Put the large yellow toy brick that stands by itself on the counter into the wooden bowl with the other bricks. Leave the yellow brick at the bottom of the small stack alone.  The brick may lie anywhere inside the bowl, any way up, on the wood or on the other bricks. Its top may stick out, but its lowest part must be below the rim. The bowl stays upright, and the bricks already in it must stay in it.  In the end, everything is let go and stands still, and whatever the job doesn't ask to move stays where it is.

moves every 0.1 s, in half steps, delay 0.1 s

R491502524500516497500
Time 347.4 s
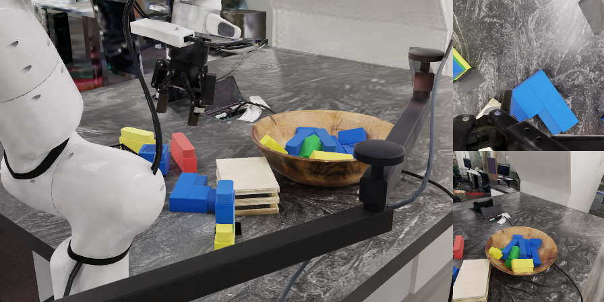C521 R472593519480597486429496570088e436504423

R482502546499532493500
R471504573501540492500
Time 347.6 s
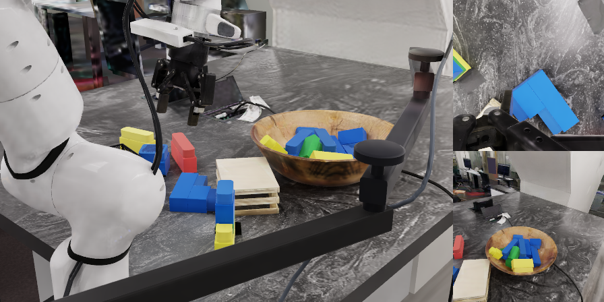C521 R472593520480597486431496572088e436504423

R466504591499540493500
R465502600499538493500
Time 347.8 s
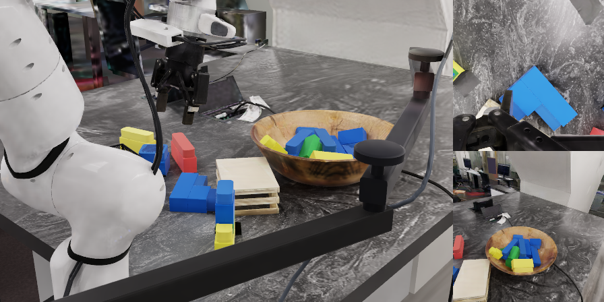C521 R469594524481598488438498579088e436504425

R466502604500540494500
R468502608499540496500
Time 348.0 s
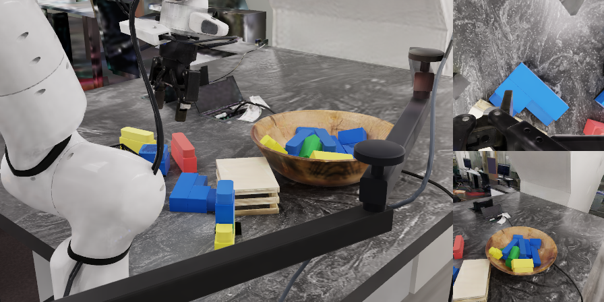C521 R466594531483598490445499584088e437503428

R466502607499540496500
R466502607499538496500
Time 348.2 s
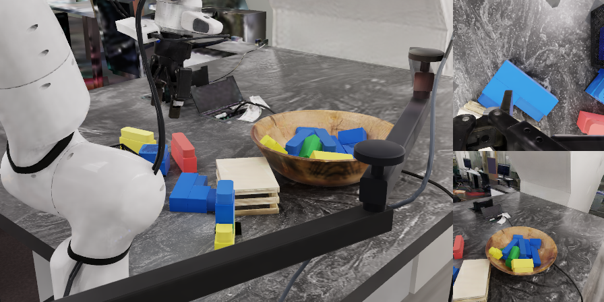C521 R464595537484598491453500589088e438503432

R466502610499538496500
R466502607500538497500
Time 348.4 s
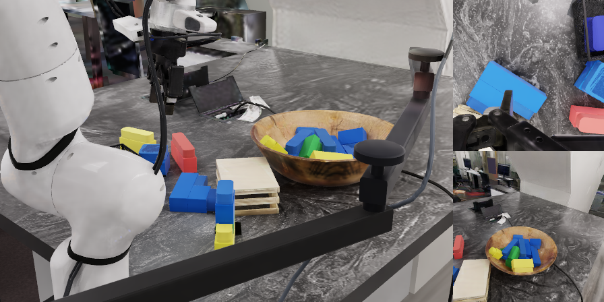C521 R461595544485599492462501592088e440503436

R468502608499538496500
R470502609500540494500
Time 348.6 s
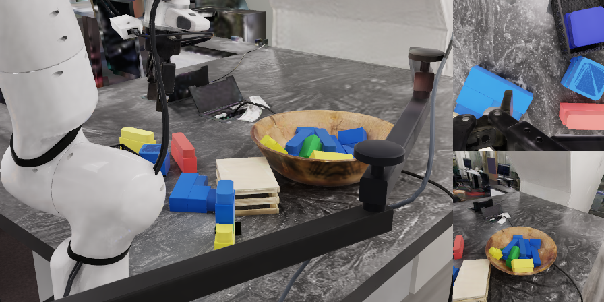C521 R458596551485599494470501595088e441503441

R473502606499538493500
R473502606498538491500
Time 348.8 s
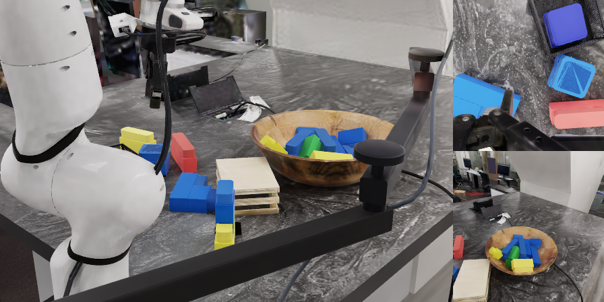C521 R455596558485599496480501598088e443503446

R472502607498538491500
R470502609498538491500
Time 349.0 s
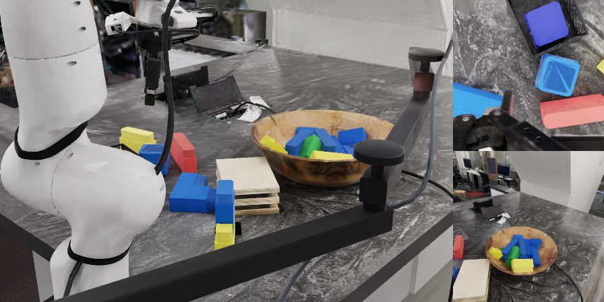C521 R453596565487599496489502599088e445504451

R469506610499538493500
R470510611499538493500
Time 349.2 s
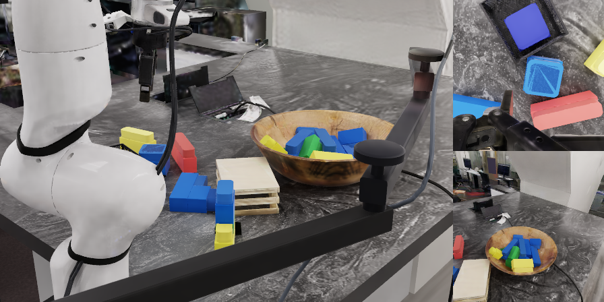C521 R450596571489599497498503600088e447505456

R470512609499536493500
R470522609499536493500
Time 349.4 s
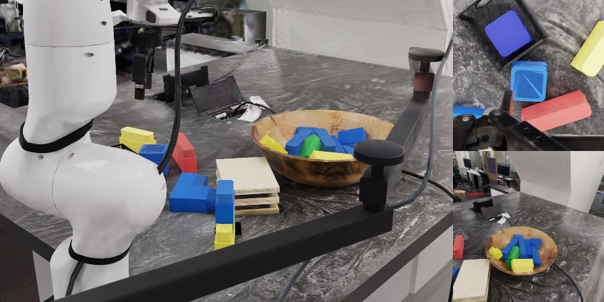C521 R448597578491600498507503600088e449506461

R471532606499538493500
R472536602499536493500
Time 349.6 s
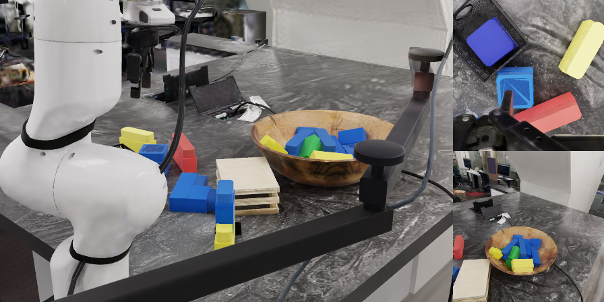C521 R446599585492600498516503599088e451508467

R481530578500528494500
R486532563500526494500
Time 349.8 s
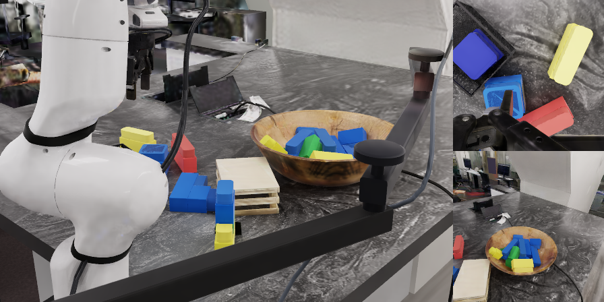C521 R443602590494600498524503597088e453511473

R495532549500526494500
R499532541500526494500
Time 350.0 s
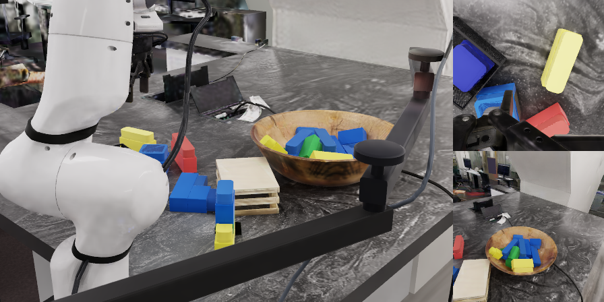C521 R442605594495600498529503595088e454513477

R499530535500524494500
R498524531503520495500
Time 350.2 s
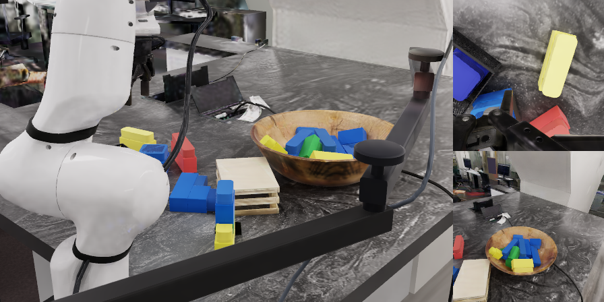C521 R441607596495600498535503594088e454515479

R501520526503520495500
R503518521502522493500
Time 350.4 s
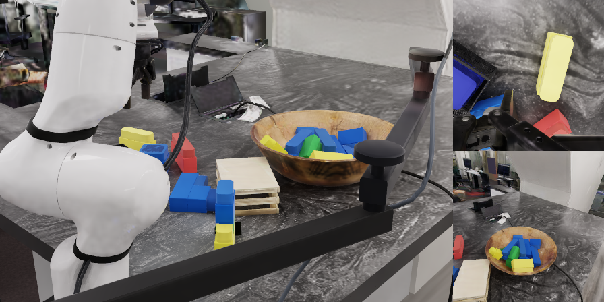C521 R441609597496600498540503592088e454516481

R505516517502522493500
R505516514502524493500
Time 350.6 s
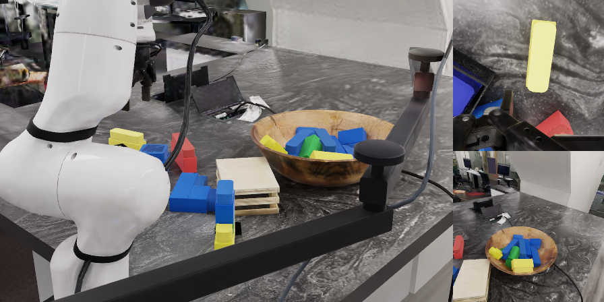C521 R440611598497600498544503590088e454516482

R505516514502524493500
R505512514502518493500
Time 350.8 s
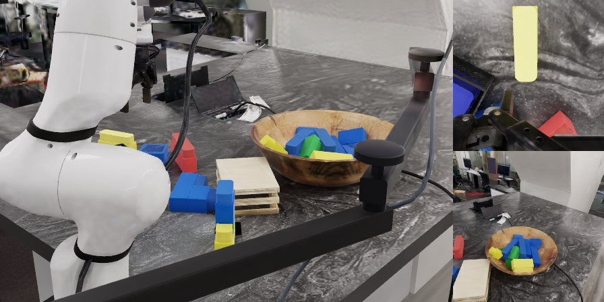C521 R440612598498600498549502587088e454517482

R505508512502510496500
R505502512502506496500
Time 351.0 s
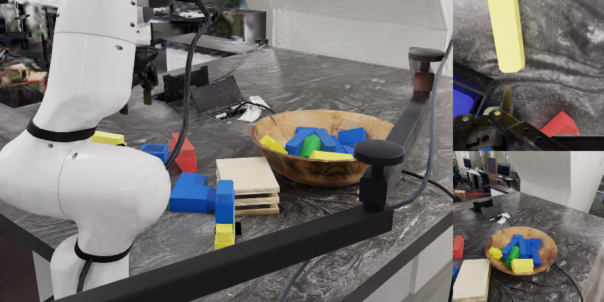C521 R440613599499600498552502585088e453517483

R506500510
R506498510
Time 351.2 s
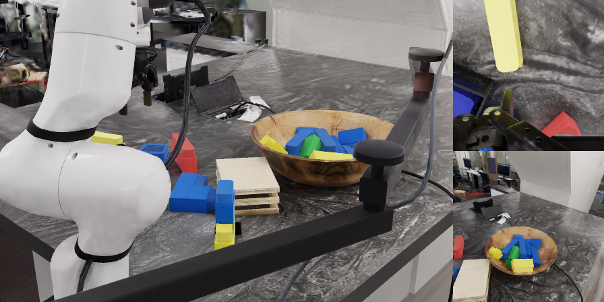C521 R440614599499600498553502585088e453517483

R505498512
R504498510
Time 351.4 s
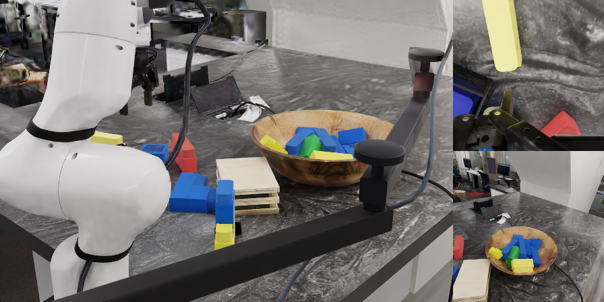C521 R441614599499600498554502584088e453517483

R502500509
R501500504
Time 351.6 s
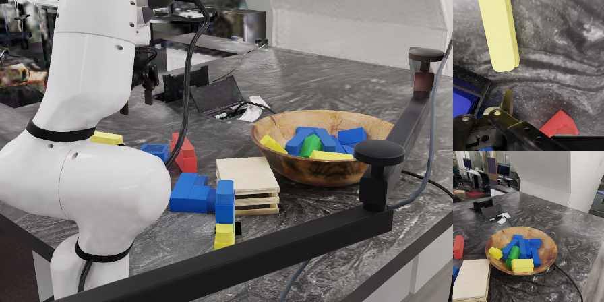C521 R441613600500600499554501584088e453517483

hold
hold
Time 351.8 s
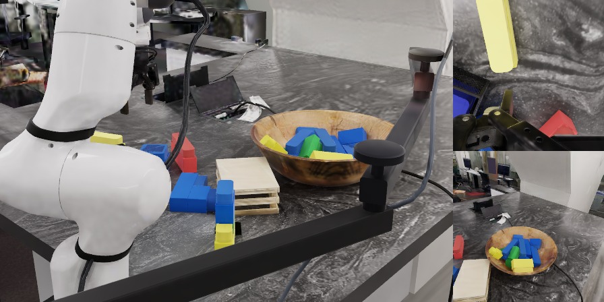C521 R441614600500600499554501584088e453518484

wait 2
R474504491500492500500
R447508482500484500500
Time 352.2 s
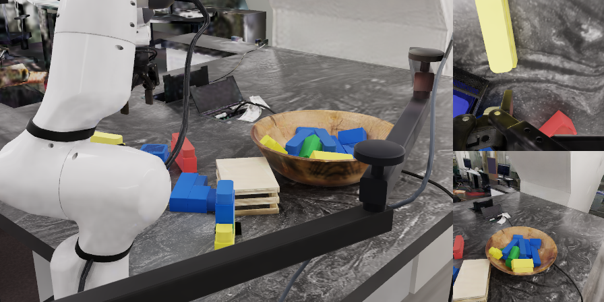C521 R441614600500600499554501584088e453518484

R422512472500478500500
R407514464500474500500
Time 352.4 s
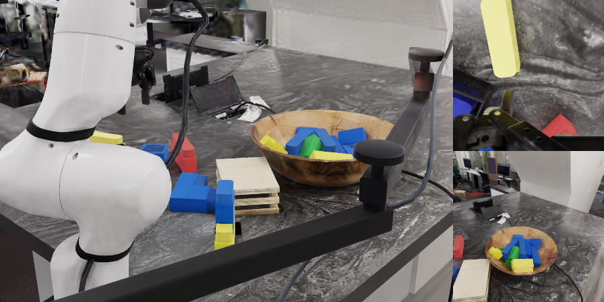C521 R437614600500600499552501585088e452518484

R424514463500478500500
R437530462500480500500
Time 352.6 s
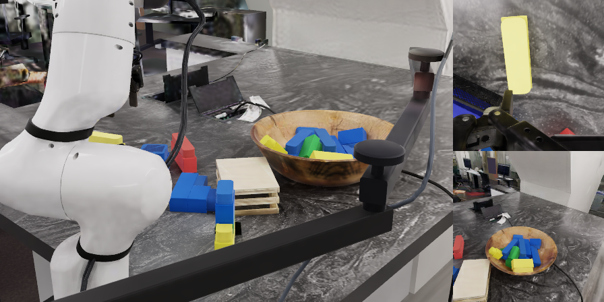C521 R430615599500600499548501588088e451518484

R450544461500484500500
R465542464500486500500
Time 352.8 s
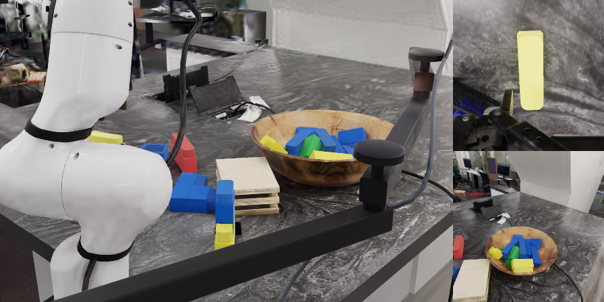C521 R424617597500600499544501590088e449518484

R479550470500490500474
R491552478500492500474
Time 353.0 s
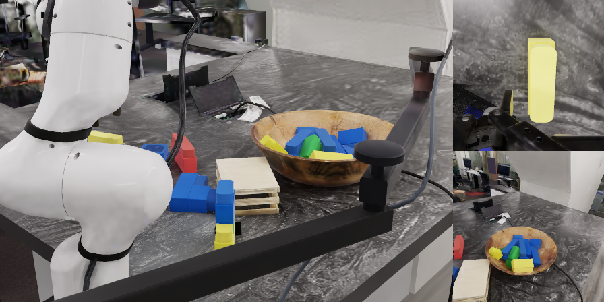C521 R421621596500600499542501591087e449518484

R500554484500494500477
R501552486500496500488
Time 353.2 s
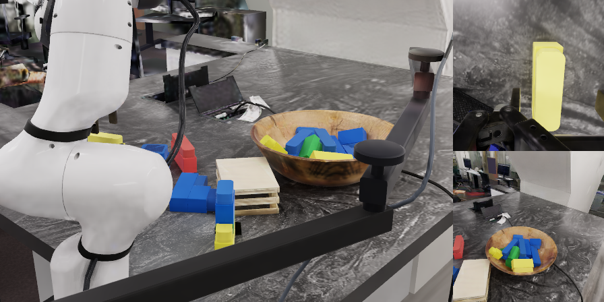C521 R420624595500600499541501591070e449518485

R502544487
R504534489
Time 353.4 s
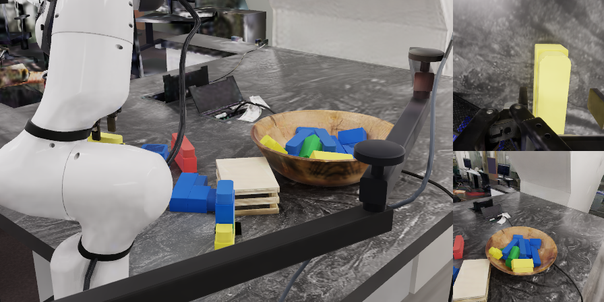C521 R420628595500600499540501592062e449519486

R504526489
R504522489
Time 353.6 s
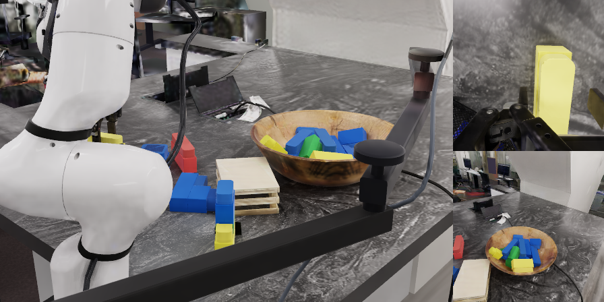C521 R420630595500600499540501592062e449520487

R504522489
R504522489
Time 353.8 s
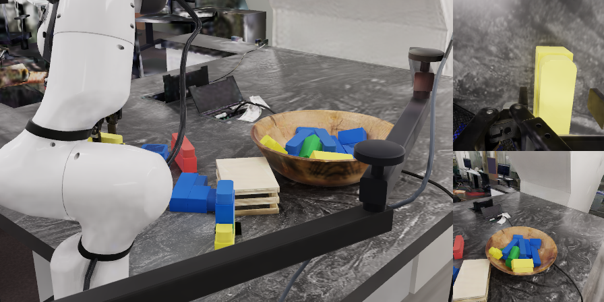C521 R420632595500600499540501592062e449520487

R504520489
R502516487
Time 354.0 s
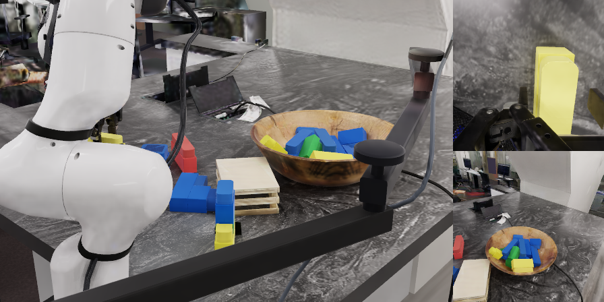C521 R420633595500600499539501592062e449520488

R502510487
R502506487502500499460
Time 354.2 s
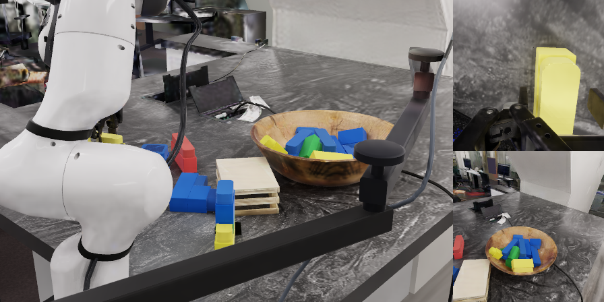C521 R420634595500600499539501592062e449521488

R504502489502500499460
R504502489502500499460
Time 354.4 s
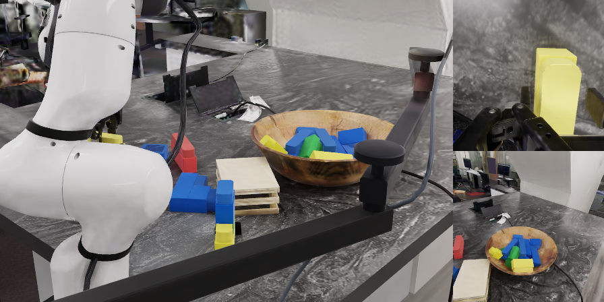C521 R420635595500600499539501592054e449521488

R505500488499500498460
R504498489499500498462
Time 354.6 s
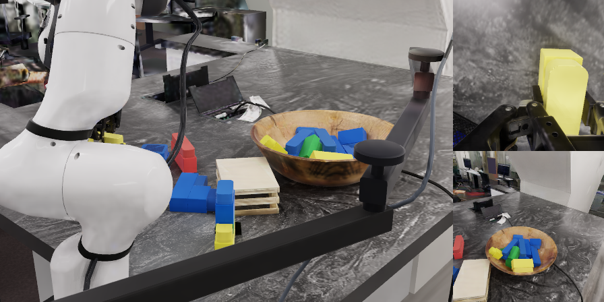C521 R420635594500600499539501592035e449521488

R505496490499500498468
R503496492499500498469
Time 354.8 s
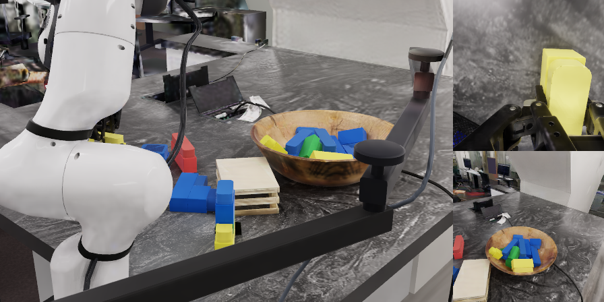C521 R420635594500600499539501592032e449521488

R503496492500500500469
R502496496
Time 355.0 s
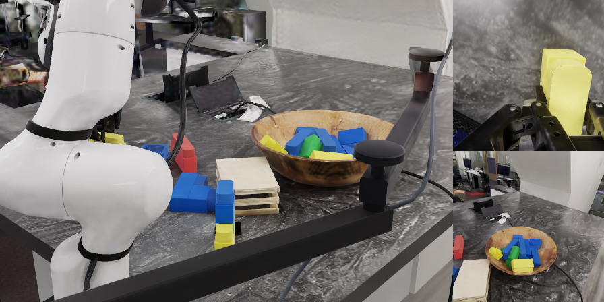C521 R421635594500600499539501592032e449520488

R500496497
hold
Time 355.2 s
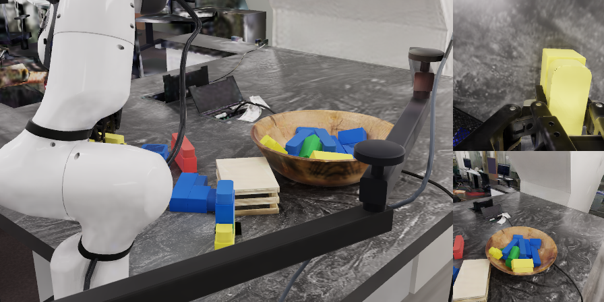C521 R421635593500600499539501592032e449520487

R498498501
R498498504
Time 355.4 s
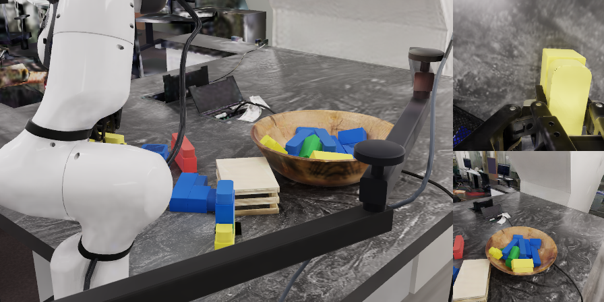C521 R421635593501600499539501592032e449520487

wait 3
R498474501
R498448501
R504402499
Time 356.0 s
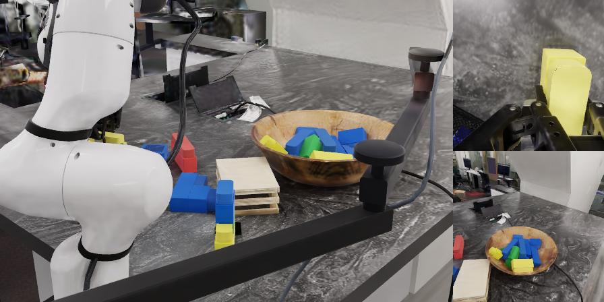C521 R421634593500600500539500592032e449519486

R510366496
R536350490
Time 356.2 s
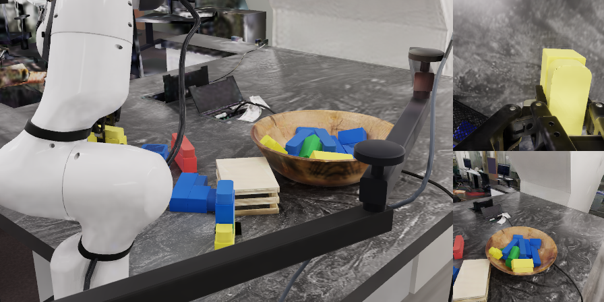C521 R421628594500600501540499591032e449518484

R559348485
R578386479496494501490
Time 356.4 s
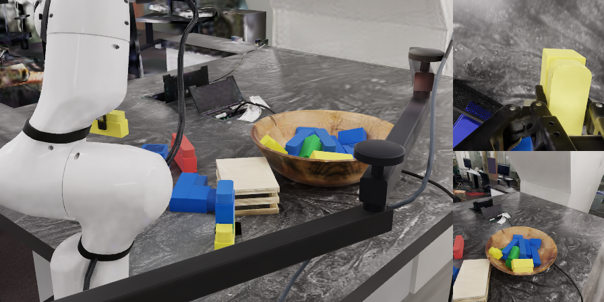C521 R424617594501600502541498591032e448515480

R588422479494494502490
R589452477494494502490
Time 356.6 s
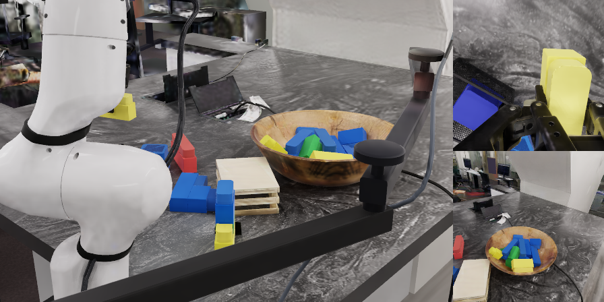C521 R430607593501600502541497591032e449512475

R564478481493494504490
R565490480493494504490
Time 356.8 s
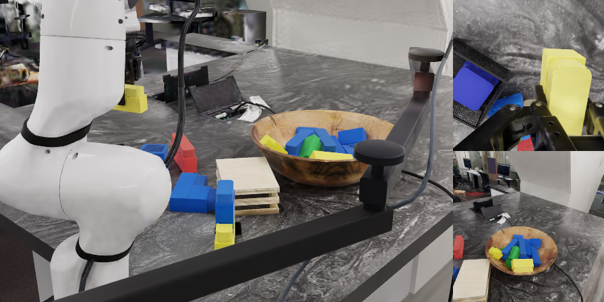C521 R437603592502600502540497592032e449511473

R568496477494492502490
R580498475494492502490
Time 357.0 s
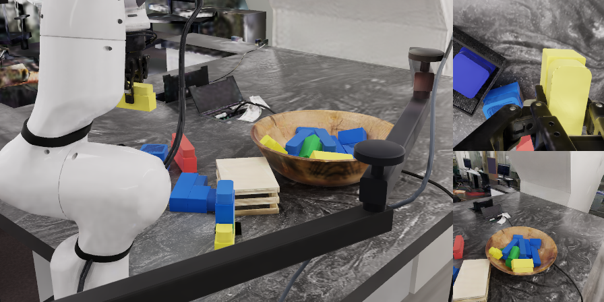C521 R442603592501600502540498592032e450511472

R567498476494494502490
R568498475495494504490
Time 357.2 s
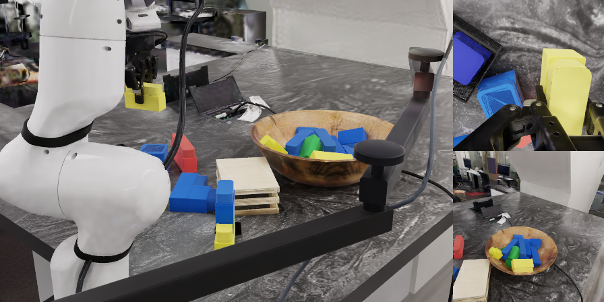C521 R448603591502600501539498592032e451510472

R571498475495492504490
R581498474495492504490
